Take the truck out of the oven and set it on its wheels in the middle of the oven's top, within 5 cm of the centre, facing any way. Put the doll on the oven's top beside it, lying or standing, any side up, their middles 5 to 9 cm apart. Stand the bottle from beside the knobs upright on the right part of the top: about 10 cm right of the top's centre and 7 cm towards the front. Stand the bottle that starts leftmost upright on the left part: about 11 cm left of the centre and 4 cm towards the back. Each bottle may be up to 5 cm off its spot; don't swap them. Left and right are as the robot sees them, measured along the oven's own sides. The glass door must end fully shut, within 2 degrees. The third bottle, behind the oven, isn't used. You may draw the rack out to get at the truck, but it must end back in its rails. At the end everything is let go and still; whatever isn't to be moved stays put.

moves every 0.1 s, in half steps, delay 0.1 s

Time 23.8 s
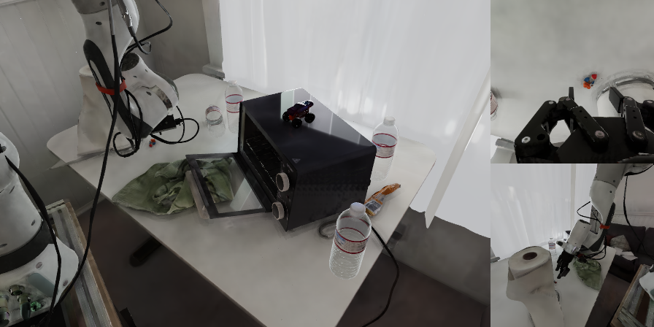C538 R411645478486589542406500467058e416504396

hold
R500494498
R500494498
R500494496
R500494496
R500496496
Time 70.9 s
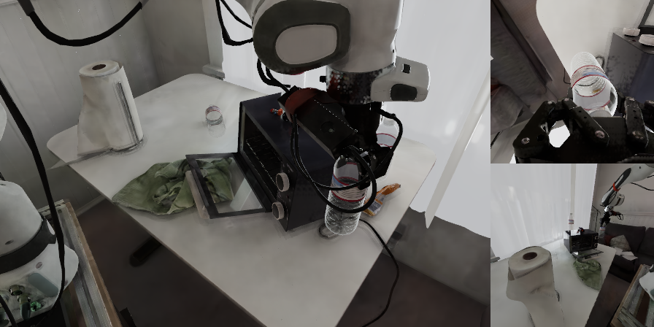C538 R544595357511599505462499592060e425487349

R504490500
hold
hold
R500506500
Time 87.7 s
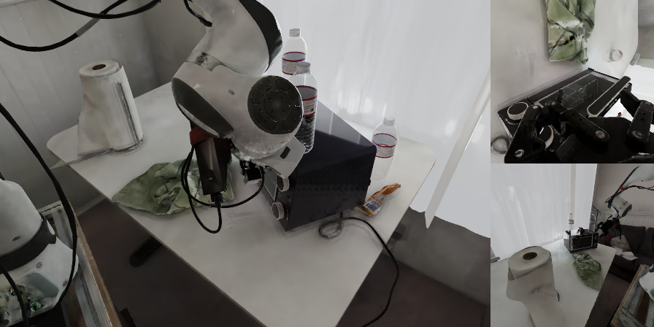C538 R490603391481570568485429569086e410481347

R451452478504504496500
R466476493
R474494501
R480500501
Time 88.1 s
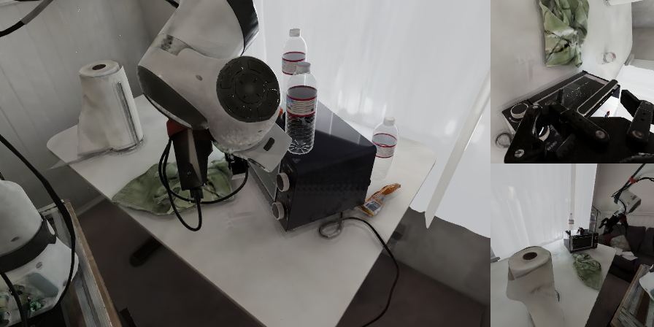C538 R486596388483569570485428568086e401479342

R484500501
R488498500
R494496500
R498496500
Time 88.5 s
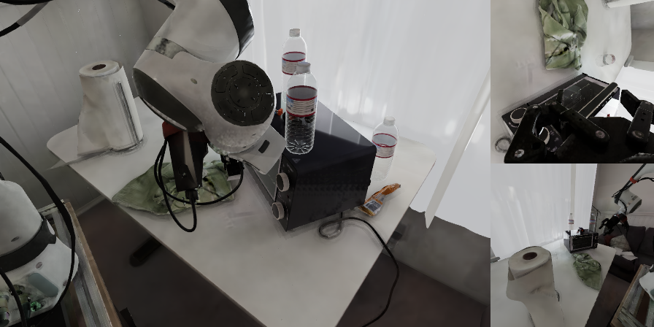C538 R484597389482569570485428567086e400478342

hold
R504502498
R506504498
R506504498
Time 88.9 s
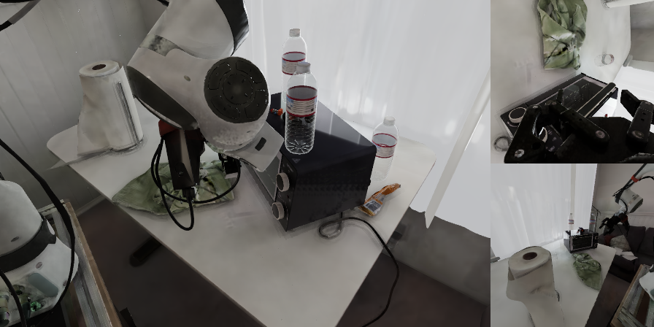C538 R483596389483569570485428567086e398478341

R504504498
R502504500
hold
hold
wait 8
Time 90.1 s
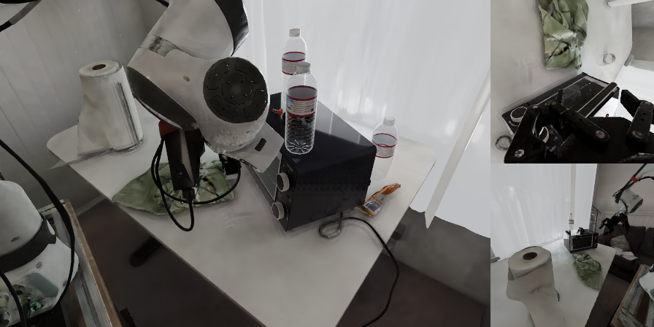C538 R484597388484570570485428568086e399478341

hold
R504498500
R504498500
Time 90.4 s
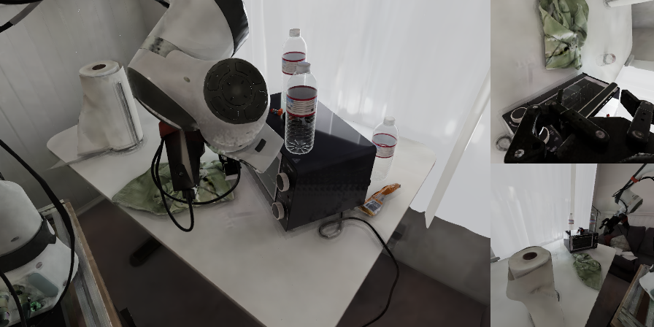C538 R484597388483570570485428568086e399478341

done
